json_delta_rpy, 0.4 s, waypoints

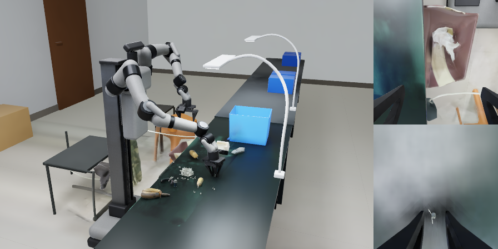R 536 -198 13, 11 0 -99, 94 -31 10, 24. L 238 202 146, -1 0 -100, -100 0 1, 89. Camera 909 -1657 833, -32 88 -34, 94 34 0

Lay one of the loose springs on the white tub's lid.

{"right": {"rotation": {"roll": 0.1, "pitch": 0.3, "yaw": 0.3}, "grip": 0.00}, "left": {"position": {"x": -0.1, "y": 0.1, "z": 0.0}, "rotation": {"roll": 0.0, "pitch": 0.1, "yaw": -0.2}}}
